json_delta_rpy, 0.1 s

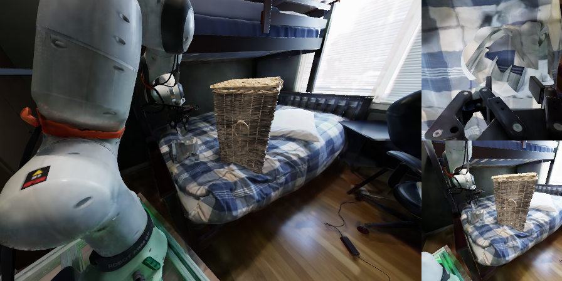R 487 383 229, 10 4 -99, -91 42 -8, 57. Camera 24 -305 550, 65 60 -46, 64 -76 -9

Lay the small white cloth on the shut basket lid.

{"arm": {"position": {"x": 2.4, "y": 1.2, "z": -2.4}, "rotation": {"roll": -0.4, "pitch": -1.4, "yaw": 7.3}, "grip": 0.65}}
